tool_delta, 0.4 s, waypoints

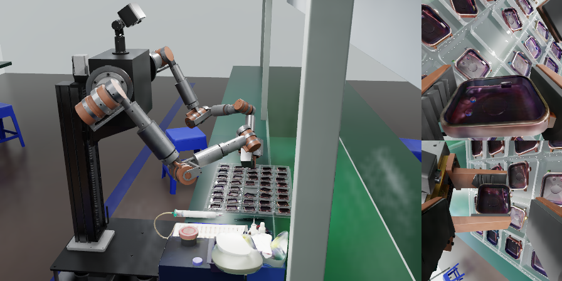R 172 741 1798, 15 70 70, -7 71 -70, 50. L 177 788 1838, -7 71 -70, -75 -50 -43, 45. Camera 874, 0 34 94, 100 0 0

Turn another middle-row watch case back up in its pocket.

R500500500500500500499 L500501501500500394490
